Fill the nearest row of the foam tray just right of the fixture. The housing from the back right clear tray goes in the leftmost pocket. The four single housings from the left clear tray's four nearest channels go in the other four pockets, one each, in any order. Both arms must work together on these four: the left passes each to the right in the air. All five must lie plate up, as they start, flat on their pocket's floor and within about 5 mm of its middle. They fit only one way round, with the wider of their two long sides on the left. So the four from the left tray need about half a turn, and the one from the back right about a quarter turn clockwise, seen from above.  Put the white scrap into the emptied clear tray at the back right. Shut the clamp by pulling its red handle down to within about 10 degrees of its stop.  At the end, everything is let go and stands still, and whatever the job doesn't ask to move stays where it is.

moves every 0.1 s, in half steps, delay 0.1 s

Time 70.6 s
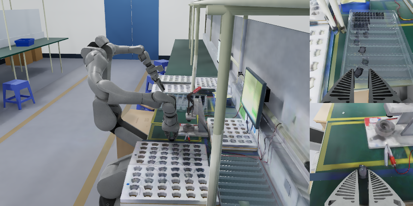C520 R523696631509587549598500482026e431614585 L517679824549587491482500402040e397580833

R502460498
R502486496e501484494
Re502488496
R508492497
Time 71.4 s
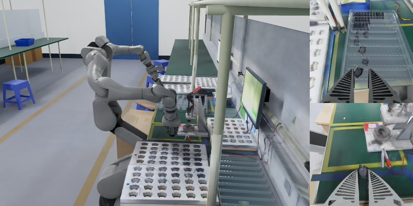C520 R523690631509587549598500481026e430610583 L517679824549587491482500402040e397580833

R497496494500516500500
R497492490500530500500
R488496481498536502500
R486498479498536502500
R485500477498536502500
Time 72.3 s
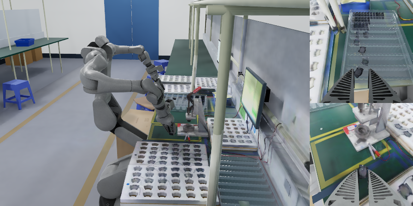C520 R524684628532586540579499439026e417601577 L517679824549587491482500402040e397580833

R464522484499534508500
R452540487499536512500
R460530486499536510500
R458524485501534508500
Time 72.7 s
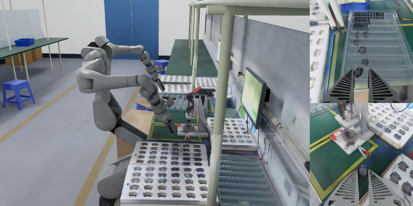C520 R524681624542586530560499420026e412601577 L517679824549587491482500402040e397580833

R456516483501534506500e465542512
R419536481501536510500
R408530484501534510500
R427532494503520510500
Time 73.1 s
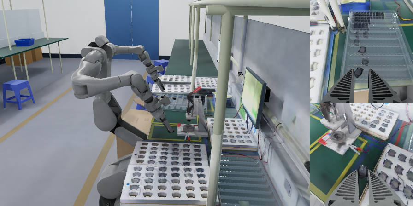C520 R517679620549585518538498407026e404609580 L517679824549587491482500402040e397580833

R439516493502516504500
R434504483500522502500
R424514488503522506500e429508514
R426512486502522504500e421492511
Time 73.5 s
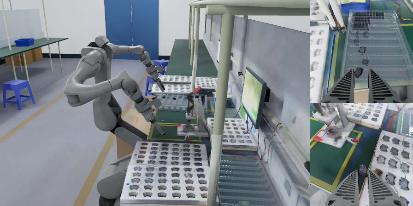C520 R505680616550586511523499403026e393618584 L517679824549587491482500402040e397580833

R420514485500526504500
R424514486500524504500
R438512483502520502500
R448512484502516502500e431482516
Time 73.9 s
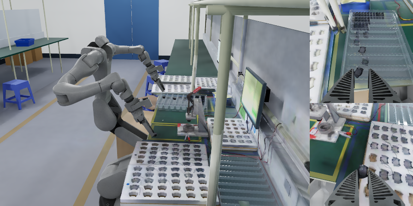C520 R492681612550586502507499400026e379618587 L517679824549587491482500402040e397580833

R454510485502514502500e439468509
R461514492500510502500
R473516491
R484512484e474486505
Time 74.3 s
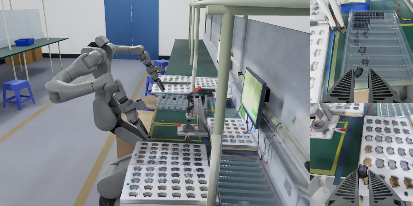C520 R484682610550587499498500400026e369615590 L517679824549587491482500402040e397580833

R485512488502502502500e478478500
R485514492
R491510489
R493506489
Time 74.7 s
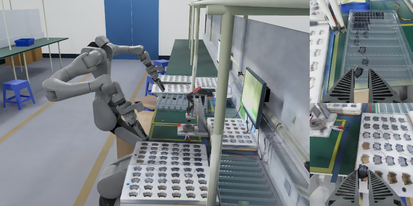C520 R482684607550587499497501400026e365614591 L517679824549587491482500402040e397580833

R491506491
R491508491498502500500e486484500
R491508491e486480498
R494506497
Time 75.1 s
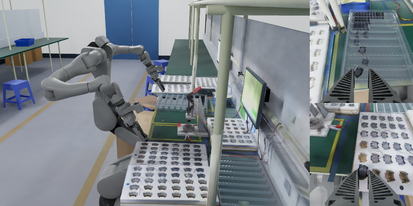C520 R481685606550587498496500400026e363613592 L517679824549587491482500402040e397580833

hold
hold
hold
hold
hold
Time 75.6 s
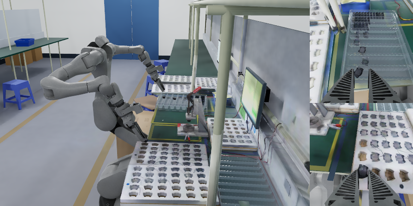C520 R480686605550587498496500400026e362612592 L517679824549587491482500402040e397580833

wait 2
R500506500 L507520505
R500512502500498500500 L513540511
R498518504 L515542512
R498518502502496500500 L515538510
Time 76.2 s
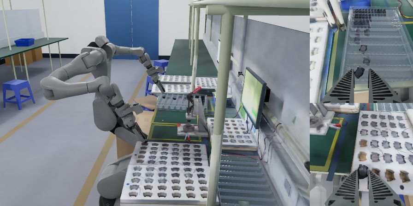C520 R480687605550587498497500400026e362612592 L518685825549587491482499402040e399580833

R500512502 L511530507
R496512504e500492496 L508520503
R496510502e501490494 L506518501e504520500
R496512502 L506518503e504520500
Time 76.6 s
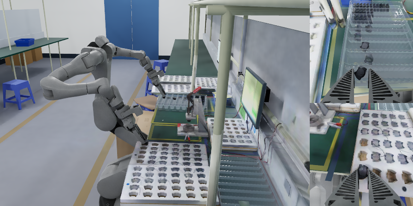C520 R480689605551586499498500400026e361612593 L519692826549587490482499402040e402581834

R498510502 L508512503
R498510504 L506512503
R498508502 L506510501
R498504502 L504502502
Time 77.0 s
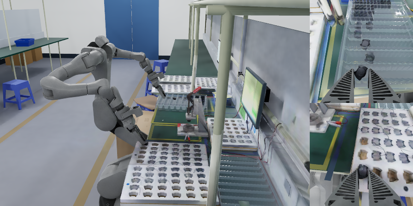C520 R480691605550586499498500400026e361611593 L519695826549587490482499402040e402584834

R498504502 L504498504
R498504502 L505498506
R498502502 L505498510
R498502502500500502518 L505498511
R498502502500500502518 L507498513
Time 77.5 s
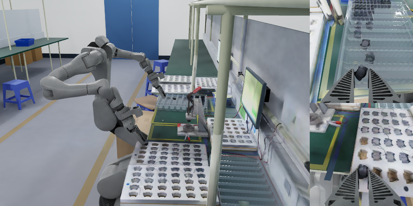C520 R480691605550586499498500400030e361611593 L519695826549587490482499402040e403584834

R498502502500500500511 L509498513
L510498515
L509498513502500500495
L509498511502500500495
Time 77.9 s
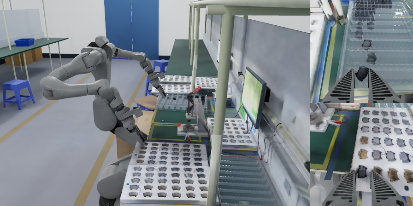C520 R480691605550587499498500400043e361611593 L520696827549587490482499402038e404583834

L507498507
L505496506
L504496504
L504496504
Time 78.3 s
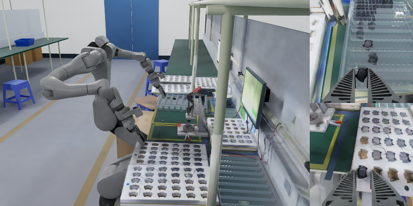C520 R480691606550587499498500400043e361611593 L520695828548587490482499402034e404583834

L504496504
L504496504
L504498504
L502498504
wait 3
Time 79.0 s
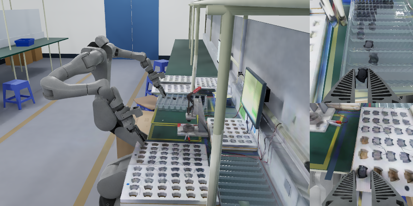C520 R480691606550587499498500400043e361611593 L521695828549587491482500402034e404583834

hold
L498498500
L496498500
L490496497
L486496498
L486502498
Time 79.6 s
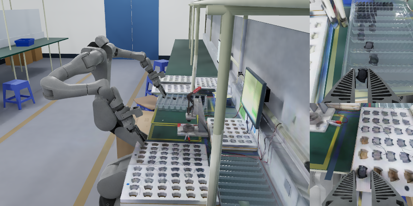C520 R480691606550587499498500400043e361611593 L521694829550586491482500402034e403583834

L490504497
L494504499500502502495
L494504499500502502495
L496504500500500502494
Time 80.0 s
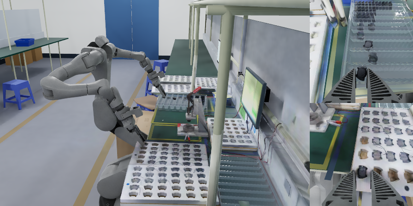C520 R480691606550587499498500400043e361611593 L520694828549587490481500402030e402583834

L496502500500500500494
L496502498500500500495
L496502498500500500495
R500488500 L498488498500500500507
